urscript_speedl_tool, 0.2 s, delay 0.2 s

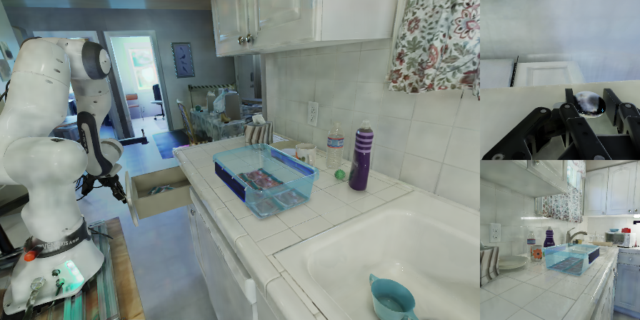R -606 573 984, 18 96 21, -46 -11 88, 35. Camera 438, -3 38 92, 100 7 0

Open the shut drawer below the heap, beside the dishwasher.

speedl(in_tool([-0.002, 0.001, 0.001, 0.00, 0.00, 0.00]), a=5)
rq_move(196)
